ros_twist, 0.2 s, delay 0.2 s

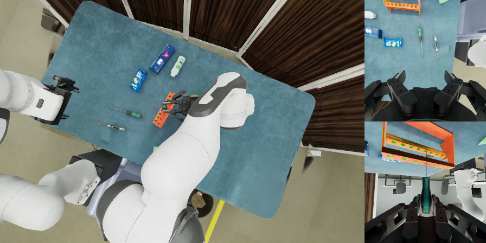R 464 -33 188, -36 88 -30, -93 -38 2, 24. L 337 253 324, 3 1 -100, -100 1 -3, 85. Camera 399 -120 888, 5 1 -100, 39 -92 1

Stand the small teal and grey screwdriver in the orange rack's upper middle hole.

right_twist: {linear: {x: 0.002, y: 0.003, z: -0.031}, angular: {x: 0.00, y: 0.00, z: 0.00}}
right_gripper: {position: 0.000}
left_twist: {linear: {x: 0.000, y: 0.000, z: 0.000}, angular: {x: 0.00, y: 0.00, z: 0.00}}
left_gripper: {position: 0.085}
